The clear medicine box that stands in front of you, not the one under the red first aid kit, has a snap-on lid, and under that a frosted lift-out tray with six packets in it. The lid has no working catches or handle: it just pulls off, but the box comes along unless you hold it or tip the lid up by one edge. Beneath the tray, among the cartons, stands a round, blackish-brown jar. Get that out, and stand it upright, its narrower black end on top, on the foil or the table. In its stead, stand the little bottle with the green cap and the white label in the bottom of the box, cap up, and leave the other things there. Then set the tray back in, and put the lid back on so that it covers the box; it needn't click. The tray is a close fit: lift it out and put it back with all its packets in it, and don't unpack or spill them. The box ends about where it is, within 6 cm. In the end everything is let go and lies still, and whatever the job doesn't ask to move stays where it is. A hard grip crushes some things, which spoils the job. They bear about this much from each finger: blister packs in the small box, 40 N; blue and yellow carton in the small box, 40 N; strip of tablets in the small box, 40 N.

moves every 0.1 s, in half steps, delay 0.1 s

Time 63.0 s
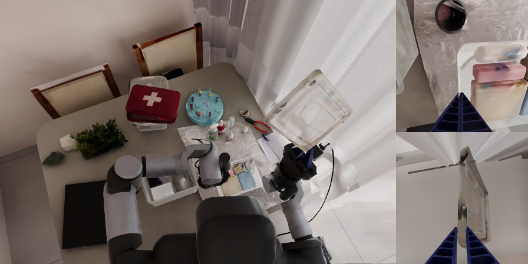C566 R589704328512401511447503585013e600772259 L523806324513599504594487532002e452721308

L421444499502496498499
L424444496
L432452497
L440458498500498500499
L468474498
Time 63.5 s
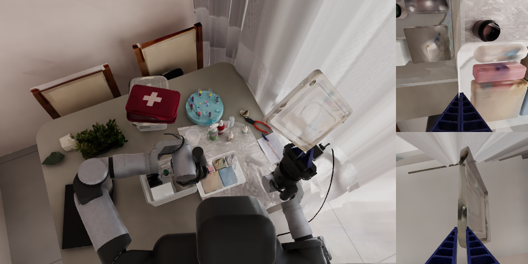C566 R589704328512401511447503585013e600772259 L503794324513599505593486534002e435712304

L494490501
L504496499
L504496501
L504496501
L504496501
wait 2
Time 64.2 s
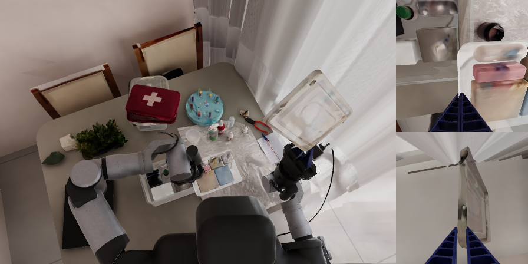C566 R589704328512401511447503585013e600772259 L503792324513599506593486534002e429712300

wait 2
L490502503500500498499e489504492
L465508507499500494499e463516477
L428516512497498492499e434528453
L391524511499496494499e417530430
L362530507e411522413
L345530495502496502499e416510404
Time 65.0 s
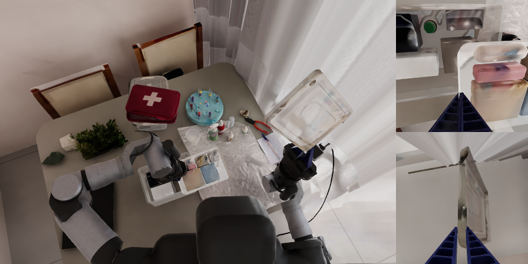C566 R589704328512401511447503585013e600772259 L481797327518598505592482534002e417715289

L351524486501496506499e432498408
L376516479501500508499e451490427
L422510483e472490454
L471504492e491496481
L496500499
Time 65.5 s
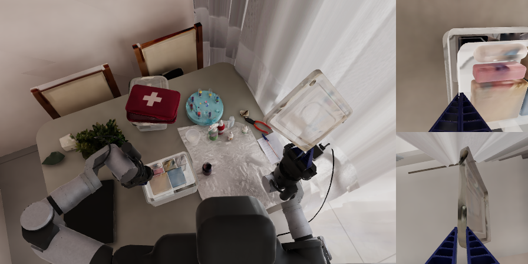C566 R589704328512401511447503585013e600772259 L455800323513599506593485535002e404715274

hold
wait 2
L502510500
L504518501
L502522498
L502524498
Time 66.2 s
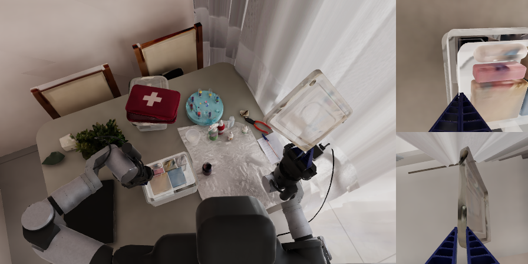C566 R589704328512401511447503585013e600772259 L456803324513599507593485534002e405717274

L502524498
L502522498
L500522500
L500524498
L500522498
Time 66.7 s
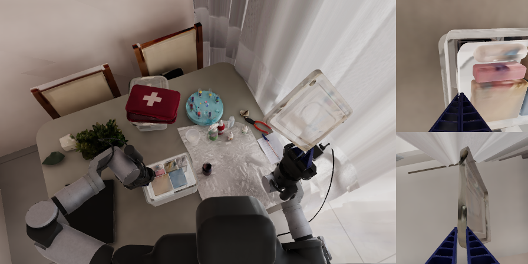C566 R589704328512401511447503585013e600772259 L456808324513599507593485535002e406719274

L500518498
L500516500
L498518498
L498512498500502502514
L498506498500502502507
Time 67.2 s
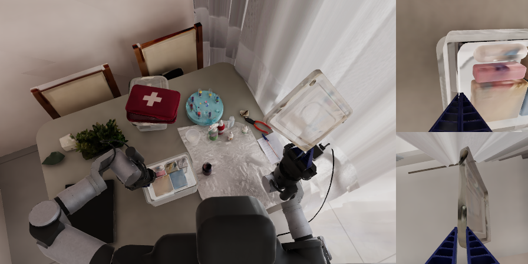C566 R589704328512401511447503585013e600772259 L457811325514599507593485534005e406721275

L497506495
L493506493
L495506493
L497506494
L497506494
L497486495495500505500
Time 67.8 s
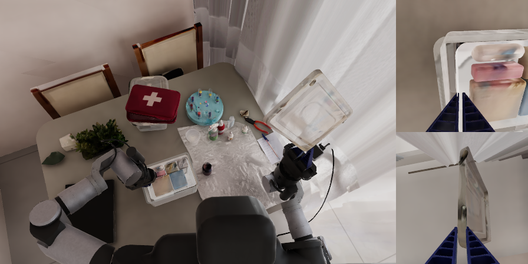C566 R589704328512401511447503585013e600772259 L457811325513599507593485534007e406721275

L499466496492500511500
L490452497497500508500
L481450493
L452442485503500492500
L436434479506500485500
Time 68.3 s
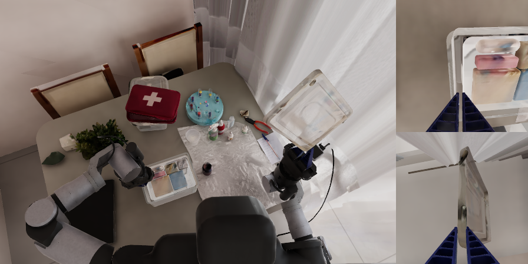C566 R589704328512401511447503585013e600772259 L452799322512599504593488533007e405714272

L430440478506498489500
L440448480506500489500
L465472489503500492500
L486494500
hold
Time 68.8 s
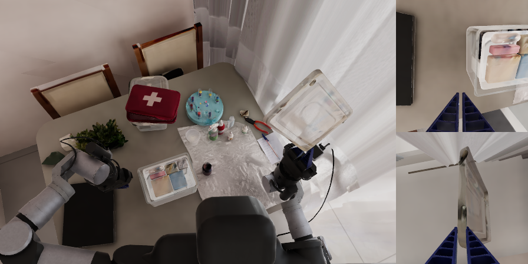C566 R589704328512401511447503585013e600772259 L440789318520598507592479533007e399700259

hold
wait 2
R485504510495496495490e502500500
R439516534486484484490e505496505
R375542560474468468490e511494512
R321576572462454454490e516490516
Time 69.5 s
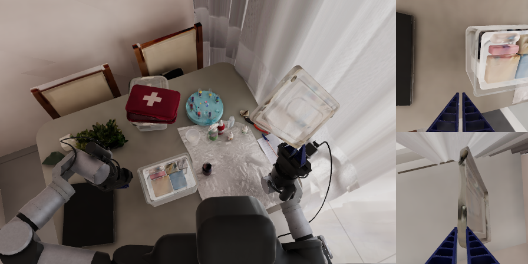C566 R575708335497402522438519577013e601771260 L440789318520598508592479533007e399700259

R286618562453448443490e520488517
R271664535449446432490e522486519
R283704505447448428490e522486517
R318730473449454426490e522484517
R364734447455462429490e522484515
